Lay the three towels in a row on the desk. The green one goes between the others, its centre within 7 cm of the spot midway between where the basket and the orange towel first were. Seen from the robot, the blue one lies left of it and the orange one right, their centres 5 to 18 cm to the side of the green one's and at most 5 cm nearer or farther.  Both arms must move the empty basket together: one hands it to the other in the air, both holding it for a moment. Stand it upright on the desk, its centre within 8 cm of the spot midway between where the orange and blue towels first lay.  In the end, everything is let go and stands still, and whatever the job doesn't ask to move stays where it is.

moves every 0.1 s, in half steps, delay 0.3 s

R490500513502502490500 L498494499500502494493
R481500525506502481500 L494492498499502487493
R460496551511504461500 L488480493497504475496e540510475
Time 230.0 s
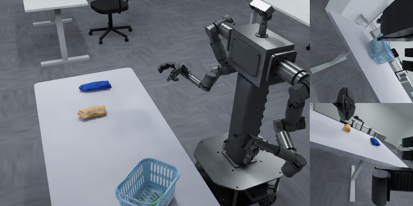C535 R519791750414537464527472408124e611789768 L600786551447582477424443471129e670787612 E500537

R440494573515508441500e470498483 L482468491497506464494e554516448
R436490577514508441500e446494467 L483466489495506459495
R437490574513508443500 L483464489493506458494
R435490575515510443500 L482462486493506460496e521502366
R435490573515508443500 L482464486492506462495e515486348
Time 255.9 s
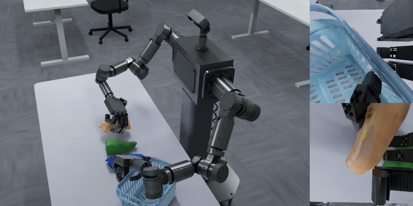C535 R445809636475597496493502600051e466760732 L471793521508592461421530553000e549760510 E500537

R500502500500500500523 L500432500
R500494500500500500518 L500408500
R500482500500500500524 L498408499
R500472500500500500519 L498414499
R498434499499500502511 L498434499
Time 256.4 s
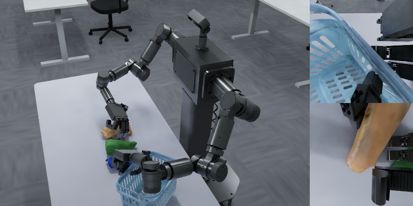C535 R445813636475597496493503600069e467761731 L471780522509592462421530553000e547756508 E500537

R498402499499500502505 L498454499
R498386499 L498478499
R498382499e464448519 L498494499
R496410499e470454513
R498440499
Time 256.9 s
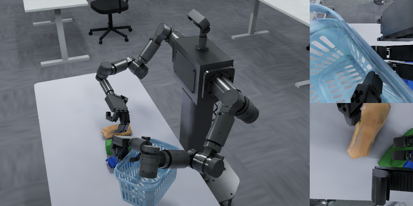C535 R446793636476597496493502600090e463757734 L471765521508592462421529553000e542748506 E500537

R500474500
R498494499
hold
hold
hold
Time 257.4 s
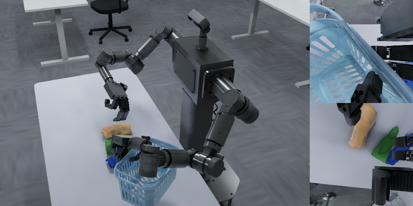C535 R446779635475597495492503600090e459750736 L471765521508592462421529553000e542748507 E500537

hold
R511478500493500502500 L492500516
R520454498489500502500 L484500534500496500500
R536416496479502505492 L468500565500492500500
R547384493469502508492 L457502591500490500500
R549376492467500509494 L450502603500490500500
R549384494469502508495 L447500607499490502500
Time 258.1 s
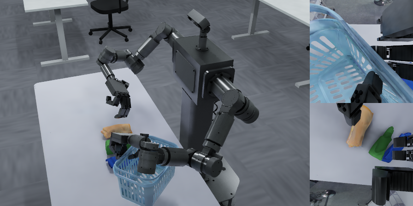C535 R449771635473596489492509599088e459751738 L468764527509592462419529551000e541749509 E500537

R536414496478502507500 L447498607497488501500
R525440496483500505500 L449498609499488502500
R511470498492500504500 L445500612499488502500
R503494499e496494505 L444500616500488500500
L447498615500488500500
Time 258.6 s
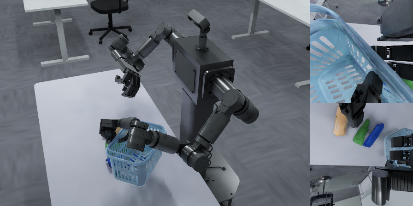C535 R462742633466587465492535593076e460752745 L454765558515592463414530541000e533751528 E500537

L447498608499488502500e475478589
L451498603499490502500e479474588
L453498602500490500500
L465498575498492499500
L479498548
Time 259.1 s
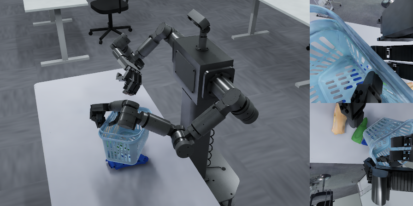C535 R462742633466587464492535593076e460752745 L439766588519592465410530531000e526747547 E500537

L488498521
L496500505
hold
hold
hold
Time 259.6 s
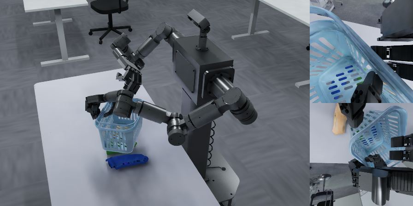C535 R462742634466587465492535593076e461752746 L433766600520591465409531528000e523742558 E500537

R499516491499500497500
R498534482
R498562474499502496500
R499584468
R502588477501502496492
R503580486501500496492
R501558492501500498495
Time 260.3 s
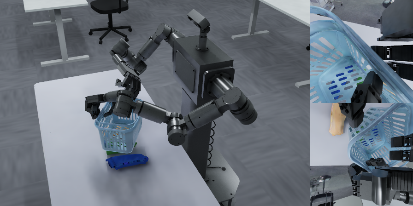C535 R461751630467587464494536593076e463757744 L433766600520591465409531528000e523742558 E500537

R502534494501500498494
R501516498500500500460
R502504501500500500460
R500500500500500500485
R500500500500500500480
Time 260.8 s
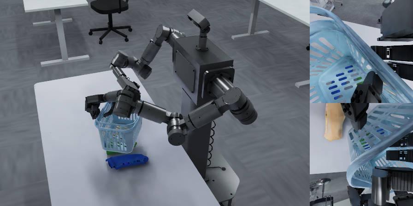C535 R461767626468588465495536593014e469765742 L433766600520591465409531528000e523742558 E500537

hold
hold
hold
hold
hold
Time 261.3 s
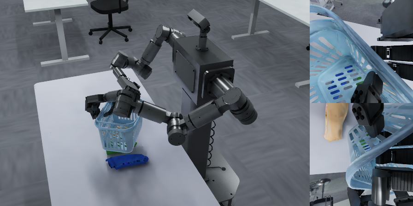C535 R461767626468588465495536593000e470765742 L433765600520591465409531528000e523742558 E500537

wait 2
L500500500500498500540
L500500500500498500540
L500500500500500500540
L500498500500500500540
L500498500500500500540
L500498500500500500523
L500492500500500500507
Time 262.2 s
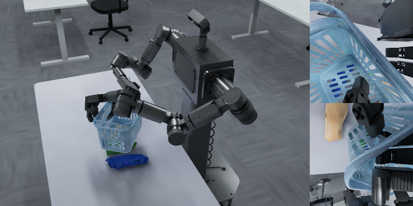C535 R462767626468588465495536593000e470765742 L433765600520592465409530527060e523741558 E500537

L500486500
L500458500
L500432500
L506408489499496502500
L511392481500492500500
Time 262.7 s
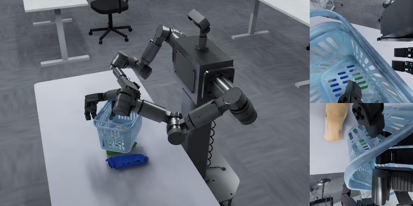C535 R462767626468588465495536593000e470765742 L434761600521591465409531527090e522738558 E500537

R493500519500504500500 L525402458500484500500e490468503
R487500538500508500500 L538416439499478502500e497492497
R474504576500514500500 L531450447500482500500
R463506606500520500500 L519468462499486502500
R457508623502522501500 L510486482499492502500
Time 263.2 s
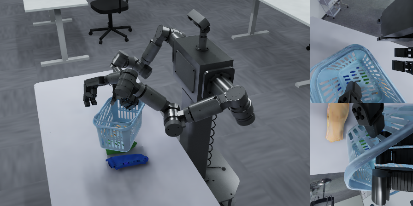C535 R460767630467588465497536593000e472766748 L439735592524592468406530517090e519729557 E500537

R453510632502524501500 L503498497
R454510630502524501500 Le502498520
R458510623503524499500 Le500498523
R462508620503522499500e566484577
R461508622502522501500e568484565
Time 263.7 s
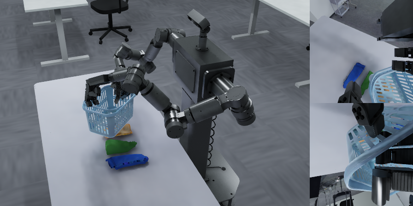C535 R448768662460587473516536592000e483766771 L441731586525592470405529510090e519729556 E500537

R461506622500522500500
R462506620501522498500
R460506626501524498500 Le502496520
R456508631500524500500 Le501496522
R458508625500524500500
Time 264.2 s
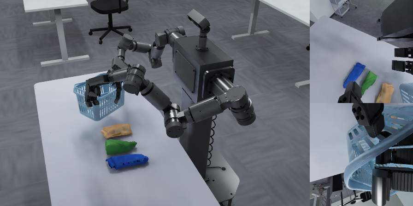C535 R438769692455587482533536587000e499764786 L442731586525592470405529510090e519729558 E500537

R461508616500522500500
R467524601500514500500
R472540586500510500500
R478556569
R479564558 Le502494520
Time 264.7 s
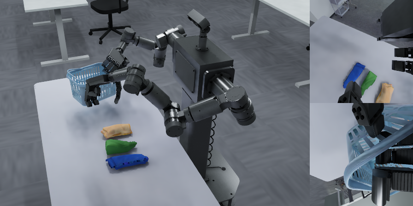C535 R427772725452587492551535578000e510764790 L441731587525592470405529510090e519729560 E500537

R486562546 Le502494520
R491556533
R497546516
R501536504
R500524500
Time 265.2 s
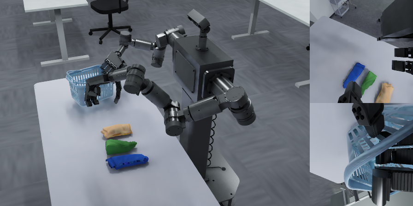C535 R420789743451587495554535577000e508764789 L441731587525592470405529510090e519729562 E500537

R500516500
R500506500 Le502494513
Le500494513
hold
hold
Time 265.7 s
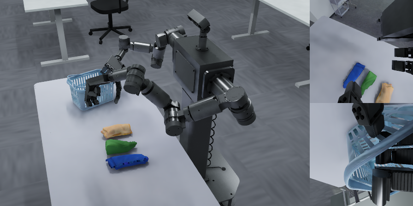C535 R420795744451587494554535576000e506765787 L441731587525592470405529510090e520729563 E500537

hold
R500500500500500500540
R500500500500500500540
R500500500500500500540
R500500500500500500540
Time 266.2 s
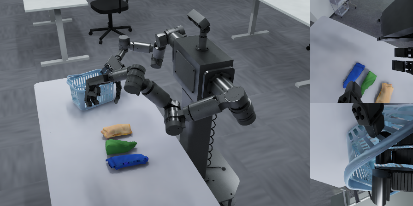C535 R420795744451587494554535576020e506765787 L441731587525592470405529510090e520729564 E500537

R500500500500500500534
R500500500500500500516
R500500500500500500505
hold
hold
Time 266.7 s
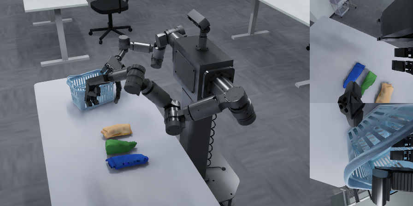C535 R420795744451587494554535576081e506765787 L441731587525592470405529510090e520729564 E500537

hold
R500480500
R500460500
R501424503
R505396504
R523400519
R541414534
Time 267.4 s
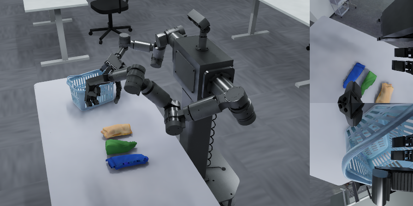C535 R421788743452587494554535576083e507764789 L441731587525592470405529510090e520729564 E500537

R544442532
R539464529
R521484514
R503496503
hold
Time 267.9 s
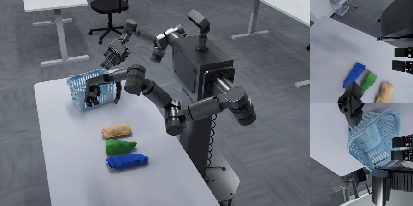C535 R429765750451587494554536576084e511759794 L442731586525592470405529510090e520729564 E500537

hold
hold
hold
hold
hold
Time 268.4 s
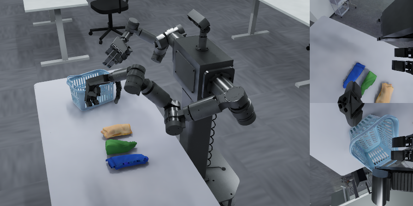C535 R430765751451587494554536576084e513759794 L441731587525592470405529510090e520729564 E500537

hold
hold
hold
hold
hold
